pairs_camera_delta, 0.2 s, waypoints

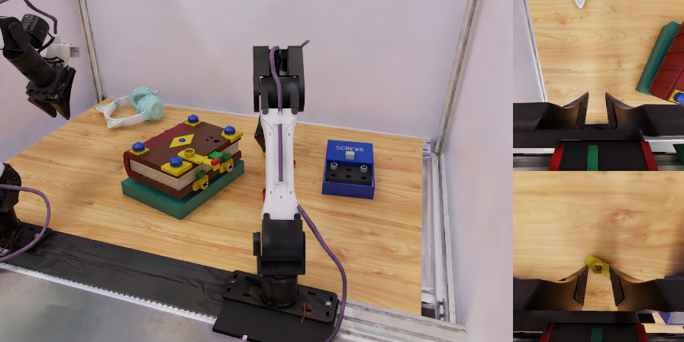R 47 -65 1249, 10 49 86, 96 19 -22, 43. L -478 -145 1095, 18 42 89, 95 16 -27, 35. Camera 623, 0 -86 -52

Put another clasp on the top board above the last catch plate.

R: grip=-43 | L: position x=+0 y=+0 z=+0 grip=+1
